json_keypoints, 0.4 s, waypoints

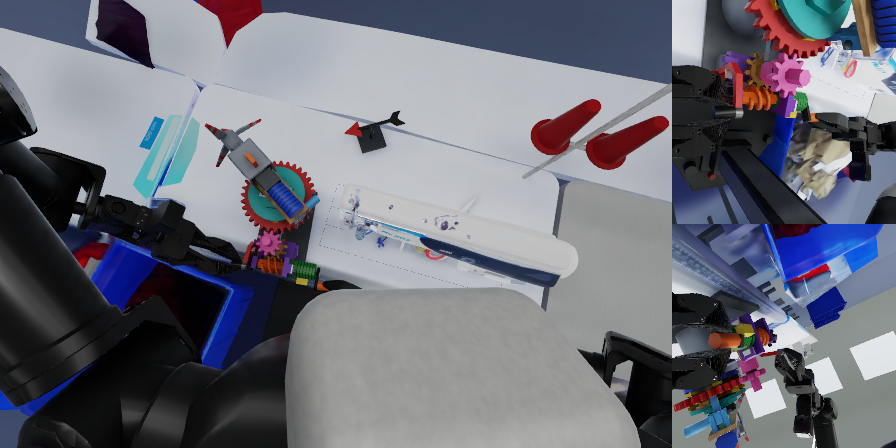R 153 79 111, 14 99 -9, 41 3 91, 19. L 152 289 140, -11 -74 -67, -96 -9 26, 15. Camera 149 58 863, 20 5 -98, 24 -97 0
{"right": {"points": [136.3, -39.4, 122.5, 145.2, 78.3, 93.4, 161.2, 79.4, 128.9]}, "left": {"points": [165.1, 376.9, 219.7, 134.9, 287.0, 144.1, 168.5, 290.1, 135.1]}}

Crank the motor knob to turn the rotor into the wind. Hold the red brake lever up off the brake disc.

{"right": {"points": [133.3, -39.6, 97.5, 145.3, 78.2, 74.6, 155.0, 79.0, 95.9]}, "left": {"points": [164.8, 377.0, 219.7, 141.9, 287.7, 142.2, 161.2, 289.5, 137.0]}}
